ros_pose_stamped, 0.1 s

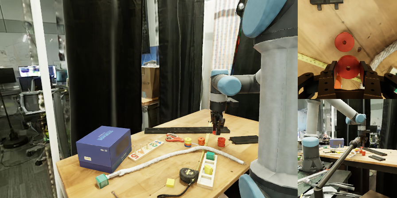R 413 -285 94, 0 0 -100, -69 72 0, 33. Camera 79 500 466, 70 -67 -24, -70 -71 -5
pose: {position: {x: 0.4133, y: -0.2847, z: 0.0936}, orientation: {x: -0.375, y: 0.927, z: 0.002, w: 0.001}}
gripper: {position: 0.0333}

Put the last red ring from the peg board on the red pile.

pose: {position: {x: 0.4115, y: -0.2868, z: 0.0943}, orientation: {x: -0.375, y: 0.927, z: -0.001, w: 0.001}}
gripper: {position: 0.0153}
